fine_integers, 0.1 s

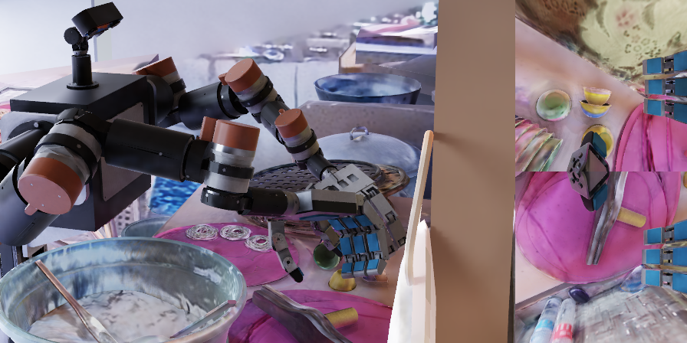R 613 -320 174, 18 -32 -93, -88 -47 -1, 75, tips -100 -53 143, -123 -146 145, -94 -160 142, -66 -176 139. L 627 -1 87, 35 19 -92, 86 -46 23, 79, tips -102 53 142, -120 148 144, -93 166 142, -62 176 139. Camera 894 -1679 825, -27 91 -32, 96 28 0
61335,-31998,17431,24988,-14983,4886,7455,-10003,-5339,14285,-12329,-14603,14491,-9395,-15988,14174,-6643,-17602,13885,62672,-135,8660,25858,16149,6368,7941,-10159,5348,14184,-11959,14756,14376,-9302,16585,14242,-6195,17595,13886

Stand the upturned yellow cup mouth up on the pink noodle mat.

61336,-31977,17426,24988,-14982,4871,7842,-9973,-5379,14266,-12325,-14597,14490,-9388,-15977,14173,-6634,-17588,13884,60366,156,9287,26635,15277,6435,5842,-10103,5744,14012,-11081,13381,14174,-8445,15134,14057,-5409,16140,13565
